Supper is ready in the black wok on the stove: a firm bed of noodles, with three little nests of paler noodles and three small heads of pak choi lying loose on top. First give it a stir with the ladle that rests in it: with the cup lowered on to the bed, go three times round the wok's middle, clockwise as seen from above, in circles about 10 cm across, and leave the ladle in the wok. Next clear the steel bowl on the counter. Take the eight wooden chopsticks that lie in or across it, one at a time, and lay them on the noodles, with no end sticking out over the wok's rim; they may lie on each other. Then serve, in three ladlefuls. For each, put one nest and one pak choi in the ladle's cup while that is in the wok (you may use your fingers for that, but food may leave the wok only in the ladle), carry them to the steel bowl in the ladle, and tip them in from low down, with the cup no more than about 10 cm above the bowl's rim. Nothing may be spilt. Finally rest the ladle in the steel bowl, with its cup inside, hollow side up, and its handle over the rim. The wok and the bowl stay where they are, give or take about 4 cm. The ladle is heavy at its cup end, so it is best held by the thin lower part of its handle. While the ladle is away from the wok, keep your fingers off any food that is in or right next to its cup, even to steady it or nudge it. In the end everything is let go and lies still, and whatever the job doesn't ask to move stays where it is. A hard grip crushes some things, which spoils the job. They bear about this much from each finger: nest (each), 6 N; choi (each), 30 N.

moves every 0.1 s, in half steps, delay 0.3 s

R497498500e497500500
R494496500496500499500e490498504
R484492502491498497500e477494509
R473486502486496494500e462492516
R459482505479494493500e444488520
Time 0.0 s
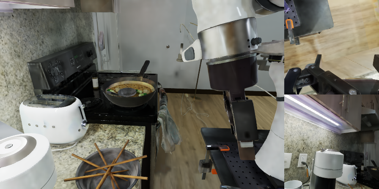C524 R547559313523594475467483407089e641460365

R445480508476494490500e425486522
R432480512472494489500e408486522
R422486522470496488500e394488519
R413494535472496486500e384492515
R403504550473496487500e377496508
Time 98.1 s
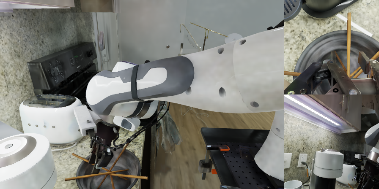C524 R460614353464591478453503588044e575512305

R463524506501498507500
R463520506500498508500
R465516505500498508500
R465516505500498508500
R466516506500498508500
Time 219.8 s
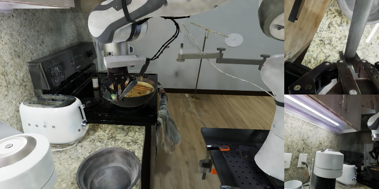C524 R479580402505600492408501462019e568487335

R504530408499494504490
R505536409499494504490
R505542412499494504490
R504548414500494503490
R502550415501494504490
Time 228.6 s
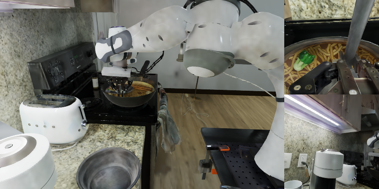C524 R471602465499600508401498514019e544512367

R507514501
R507514501
R506512500
R504510499
R501506499
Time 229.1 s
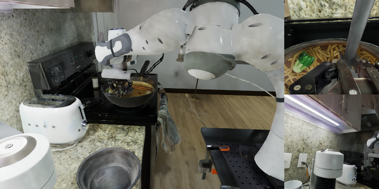C524 R471603465499600510401498514019e544514366

hold
hold
hold
hold
R500502497497498500517
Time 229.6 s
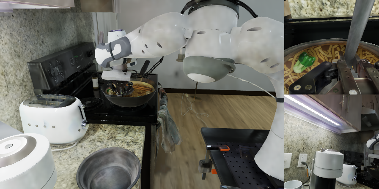C524 R472604466500599511401499514019e544515365

R500502497497498500517
R500502497497498500517
R501502499497498500509
hold
hold
hold
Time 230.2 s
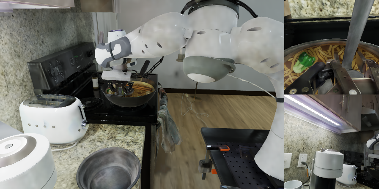C524 R472604465500599511401499514036e544515365

hold
hold
hold
hold
R510458504
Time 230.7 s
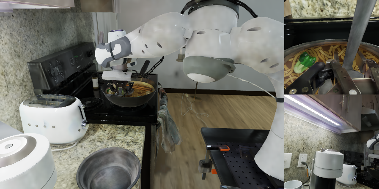C524 R472604465500599510401499513036e544515365

R523416511499500499500
R547416526496500496500
R565430536493498493500
R578456543491498492500
R587482549491498489500
R591494550493498487500
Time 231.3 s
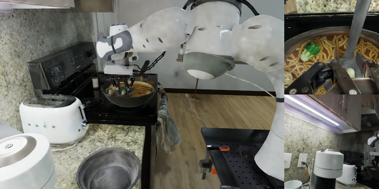C524 R476595469501600509401500513036e545512367

R589498549493496487500
R587496546494496489500
R587494546494496489500
R582492542494496489500
R562490528494498492500
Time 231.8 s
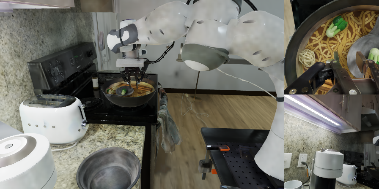C524 R491594480507600504401506511036e546510374

R554490522494498492484
R545490519496498493484
R541490518497498492488
R536488518499498493500
R531488517499498493500
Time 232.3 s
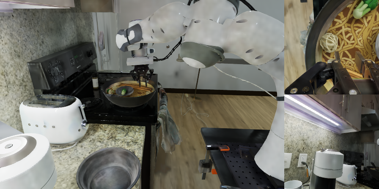C524 R503595488511599500401511510022e547510380

R526488514497498494500
R523488511
R520488511
R518488510
R513488507
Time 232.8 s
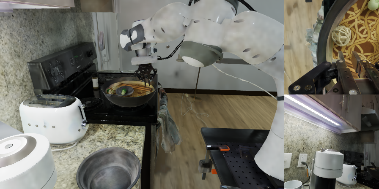C524 R509595491513599499401513509020e547510383

R511488506500498494500
R510488504
R509488503
R507490501
R506490500
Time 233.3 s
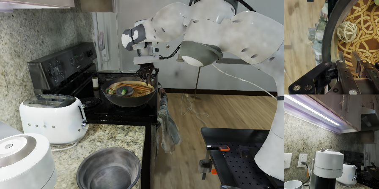C524 R511595493513599498401513508020e548510384

R503490500
R503490500
R503490500
R503492500
R501494499
R499496499
hold
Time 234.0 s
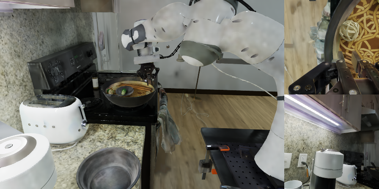C524 R512594493515599499401515507020e548510384

hold
hold
hold
hold
hold
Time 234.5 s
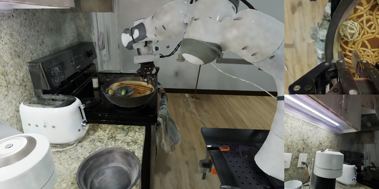C524 R512593493515599498401515507020e548509385

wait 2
R501506501
R501510501
R503520500
R504530501
R507540504
R507548507
R509552511
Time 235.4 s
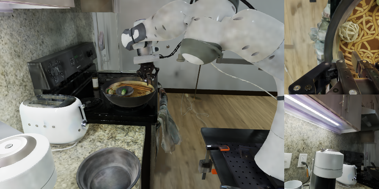C524 R512595492515599497401515507020e548509385

R510554513506500497500
R507548513
R506540514506500500500
R503532506506506500500
R500526497507514501500
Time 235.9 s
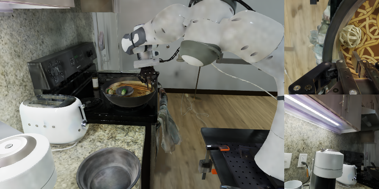C524 R513601491516599495402517507020e548511386

R496524482506530503500
R494526466506540503500
R490524453506548500500
R488520446506552500500
R491514452504546499500
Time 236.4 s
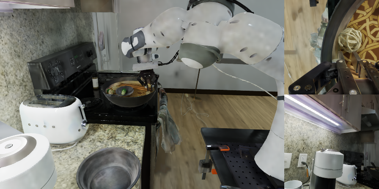C524 R512604490516599495403517516020e547512385

R495510462506538500500
R503494480504524501500
R508484494504514501500
R510454504504508501500
R510430507
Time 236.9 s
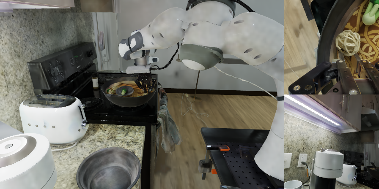C524 R508606481515598491410517541020e546512381

R506412506
R503400503
R501416499
R501434496
R500462494
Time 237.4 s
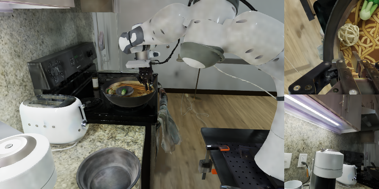C524 R510595483515599492412517545020e547509380

R500482494
R500494494
R501498496
R501498496
R501498496
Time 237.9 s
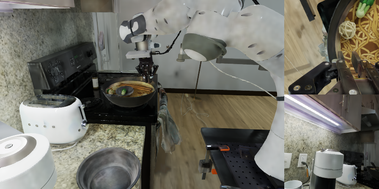C524 R509587483514599492412516546020e549505380

R503498497
R506500500
R507504501
R507506501
R506506503
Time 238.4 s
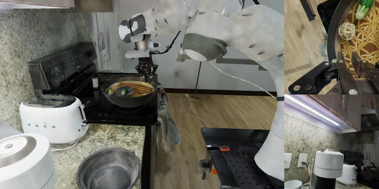C524 R509586482514599492412516545020e549505379

R503504503
hold
hold
hold
hold
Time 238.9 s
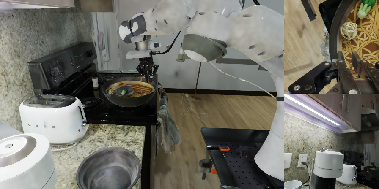C524 R510587482515599492413516546020e549505379

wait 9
R470506488501494504500
R445512476506486506500
R422516465509482508500
R411522457511480508500
R411524454513478507500
R416526457511478506500
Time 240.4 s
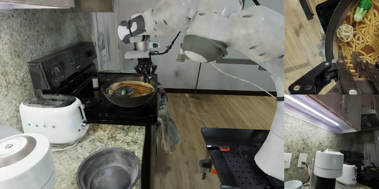C524 R506587481512599494411514543020e548506377

R419526460511478506500
R419524462511480506500
R418524464511480506500
R418526467511480506518
R422526471511480506518
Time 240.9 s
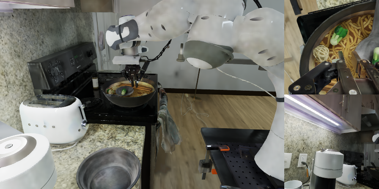C524 R487591472507600505405506529020e546508368

R436524479509484503515
R455532489506488503505
R467536496504492501500
R476538502501494501500
R479534502
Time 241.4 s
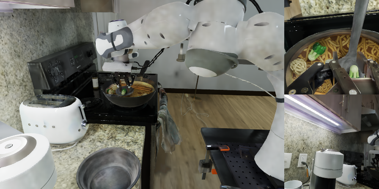C524 R475595465504599512402501519038e545511363

R483530503
R484526504
R487526507
R487526510
R489526509
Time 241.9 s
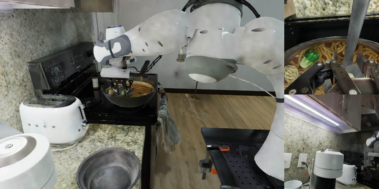C524 R473600465503599513401501517038e544514363

R487522507
R487516507
R487510504
R486506503
R486506503
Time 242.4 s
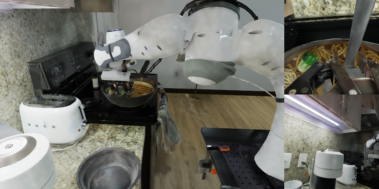C524 R473604465503599514401501517038e543516363

R486506503
R490506504
R494504503
hold
hold
